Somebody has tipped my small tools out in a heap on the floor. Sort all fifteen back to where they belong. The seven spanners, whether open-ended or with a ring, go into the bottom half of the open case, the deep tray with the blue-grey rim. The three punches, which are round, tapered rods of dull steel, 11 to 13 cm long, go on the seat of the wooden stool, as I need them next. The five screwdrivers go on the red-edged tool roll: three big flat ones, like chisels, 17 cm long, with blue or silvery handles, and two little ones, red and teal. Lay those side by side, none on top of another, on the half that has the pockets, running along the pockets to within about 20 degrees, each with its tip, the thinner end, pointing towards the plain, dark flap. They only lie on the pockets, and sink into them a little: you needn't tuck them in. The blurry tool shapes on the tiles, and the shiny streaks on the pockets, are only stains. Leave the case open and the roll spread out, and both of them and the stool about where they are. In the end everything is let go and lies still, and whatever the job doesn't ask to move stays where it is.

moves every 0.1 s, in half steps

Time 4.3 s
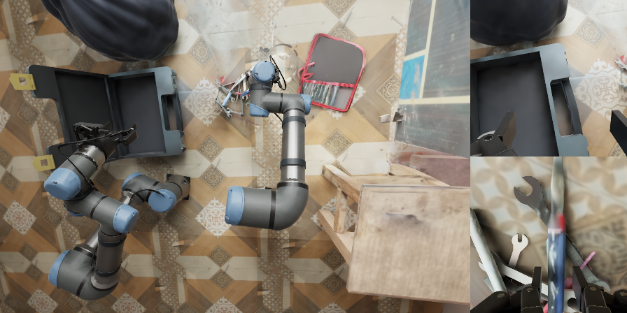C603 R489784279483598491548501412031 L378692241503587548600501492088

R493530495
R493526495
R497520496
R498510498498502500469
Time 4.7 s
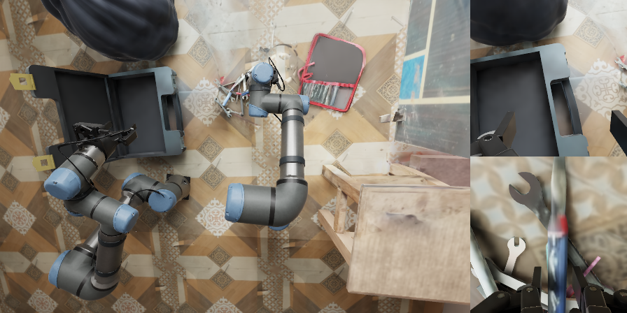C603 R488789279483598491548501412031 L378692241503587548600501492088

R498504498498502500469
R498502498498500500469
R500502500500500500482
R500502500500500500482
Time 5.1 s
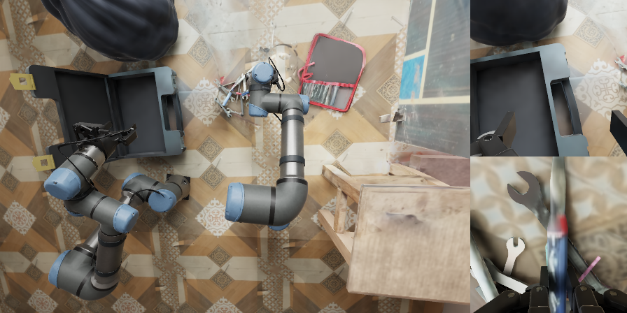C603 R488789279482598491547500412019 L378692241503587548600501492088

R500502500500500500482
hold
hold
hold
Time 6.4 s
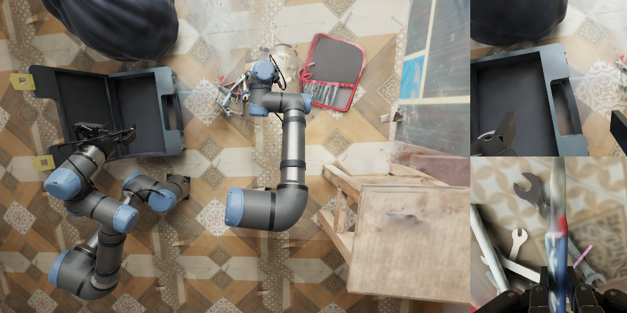C603 R488782279482598490547500412019 L378692241503587548600501492088

R502490502
R501496504
R500496502
hold
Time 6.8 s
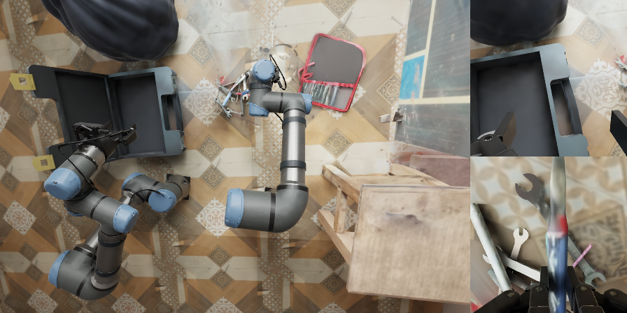C603 R489781279482598490547500412019 L378692241503587548600501492088

hold
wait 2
R517502505502498498490
R560510512506492491490
R623518524508484480490
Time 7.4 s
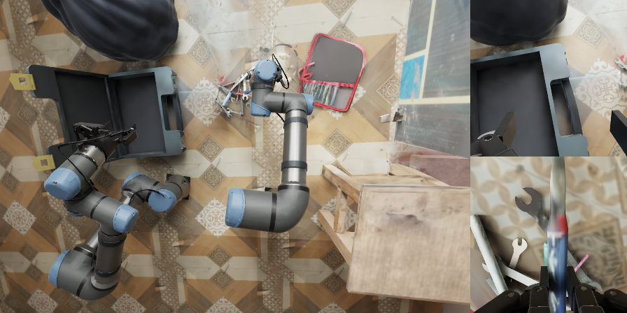C603 R492781280484598492549500413019 L378692241503587548600501492088

R683526528510476467490
R730526525508470460490
R760520512505468452490
R774512493496468450490
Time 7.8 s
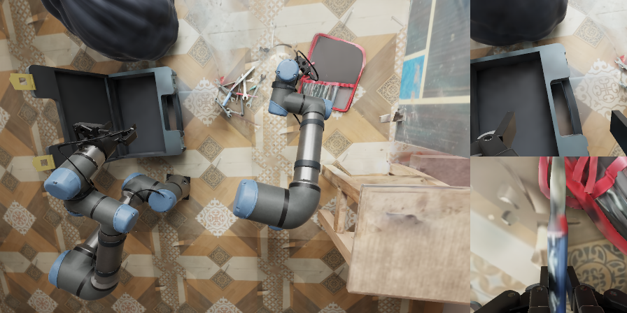C603 R536785284513599497564489424019 L378692241503587548600501492088

R771502475490470451490
R751494461483474455490
R713488454482478461490
R663486457481484469490
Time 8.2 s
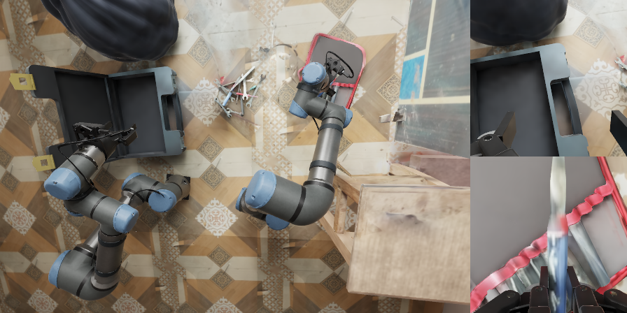C603 R579783278540591492568464436019 L378692241503587548600501492088

R601490467488490482490
R545498483493496493490
R511504494
hold
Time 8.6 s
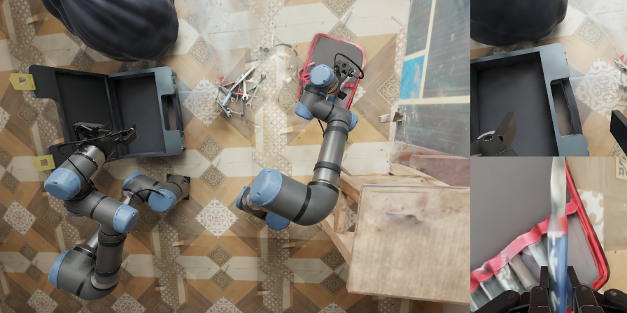C603 R588782274545589490568458440019 L378692241503587548600501492088

hold
hold
hold
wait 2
R500500500488478502490
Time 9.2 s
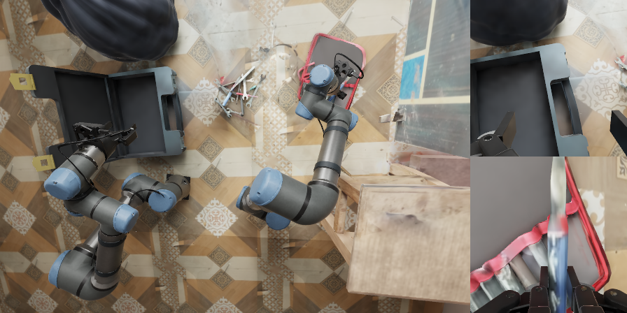C603 R588782274545589490568458440019 L378692241503587548600501492088

R500500500476456505490
R500500500469438506490
R500500500469436506490
R498512500480458504490
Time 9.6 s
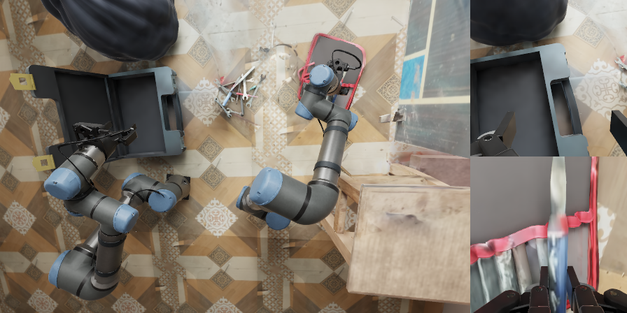C603 R588782274546588490584453472019 L378692241503587548600501492088

R498522500490482502490
R498532500
R498530500
R500526500
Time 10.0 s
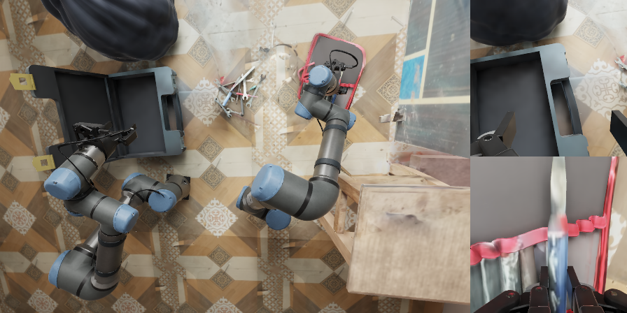C603 R588787275545588489586453480019 L378692241503587548600501492088

R498524498
R500514500500500500514
R500506500500500500509
R500500500500500500509
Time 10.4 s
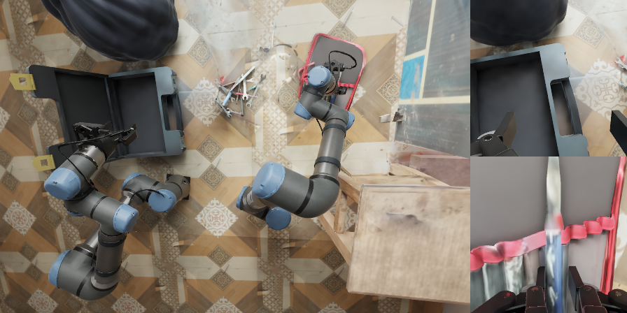C603 R588790275545588489586453481027 L378692241503587548600501492088

hold
hold
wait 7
R494490501
R488480502
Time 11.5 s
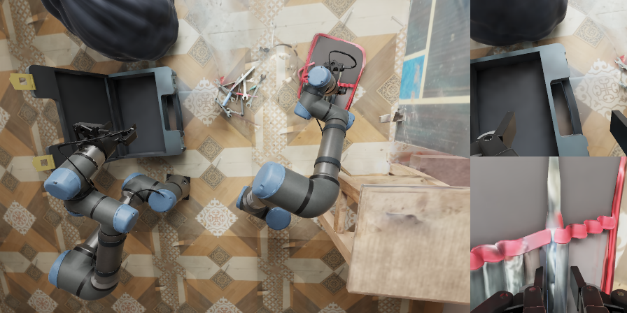C603 R588789274545589489586453481028 L378692241503587548600501492088

R484470503
R485466507
R485464507
R485466507
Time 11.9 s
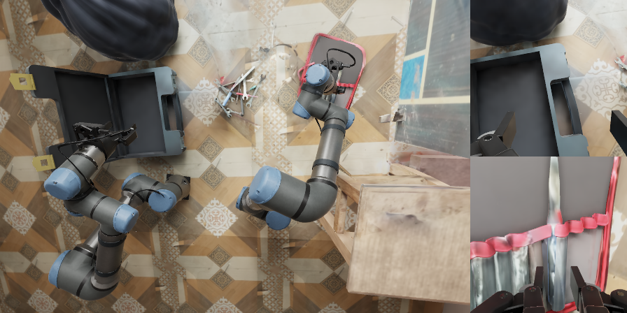C603 R585784275545589489586454481028 L378692241503587548600501492088

R491478504
R496490503
R500496502
R500496502
R500496502
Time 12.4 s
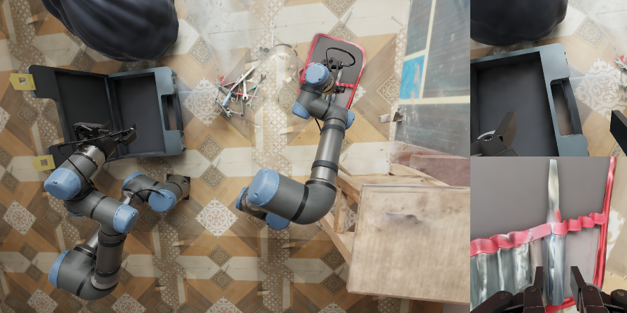C603 R584782275545588489586453481028 L378692241503587548600501492088

hold
hold
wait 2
R493502506502502502500
R469504521505506505500
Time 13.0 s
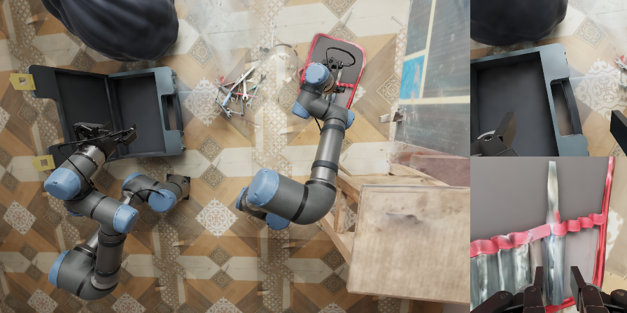C603 R583782276545589490586454479028 L378692241503587548600501492088

R431510543511510512500
R392516561512516520500
R358518572516520527500
R330514578515526532500
